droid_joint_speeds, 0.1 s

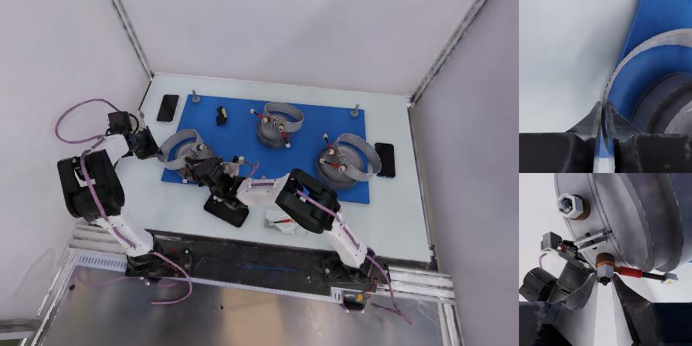R joints 62 128 83 19 26 117, 317 230 112, 75 53 -40, -46 -1 -89, 15. L joints 16 103 63 -19 16 -7, 395 374 56, 57 -13 -81, 24 -92 31, 5. Camera -149 -25 937, 47 3 -88, 3 -100 -1

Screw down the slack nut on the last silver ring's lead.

[0.01, 0.00, 0.00, 0.00, 0.01, 0.00, 1.00, 0.02, 0.00, 0.00, 0.00, 0.01, 0.02, 1.00]
